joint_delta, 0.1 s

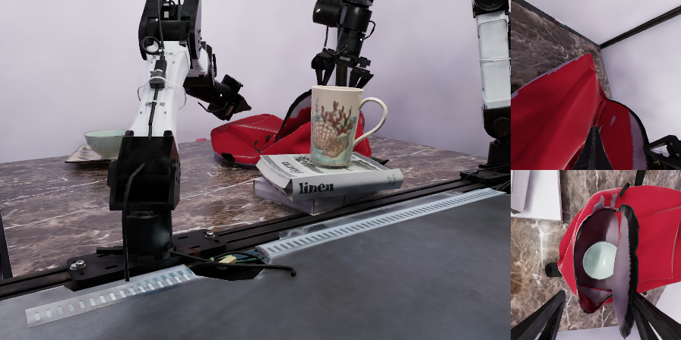R joints 40 100 95 -71 -3 -68, 296 -168 177, 15 19 -97, 95 24 19, 85. L joints -32 139 111 0 39 -50, 493 -32 131, 25 -90 -36, -26 -43 87, 0. Camera -552 563 269, 83 -49 -25, -51 -86 -1

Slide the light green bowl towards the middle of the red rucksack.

R501492486501497498501
